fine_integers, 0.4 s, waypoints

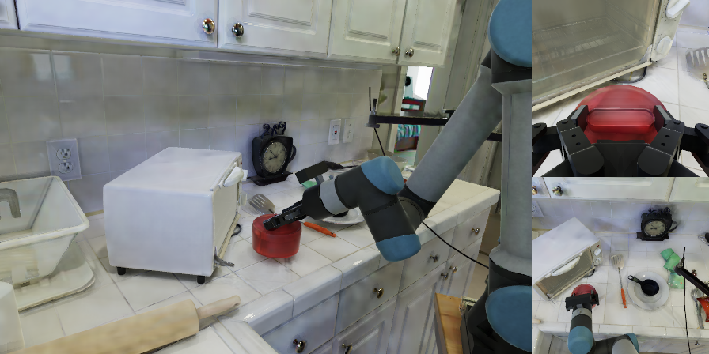R 509 31 96, 80 -17 -57, -21 -98 0, 71. Camera 241 742 441, 38 -88 -30, -91 -41 5
50899,3107,9612,26894,-2846,14016,7113

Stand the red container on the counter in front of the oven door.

50778,3135,8967,26926,-2844,13973,3115
